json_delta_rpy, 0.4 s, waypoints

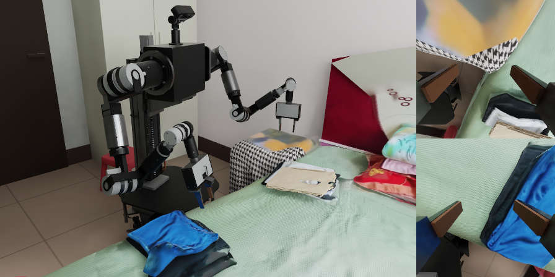R 469 -466 137, 28 2 -96, 0 -100 -2, 74. L 557 481 154, 1 3 -100, 100 -1 1, 74. Base. Camera 961 -1469 798, -41 85 -34, 90 44 0

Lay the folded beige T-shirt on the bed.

{"base": {"forward": 8.3, "left": -6.0, "turn_left": 2.3}}
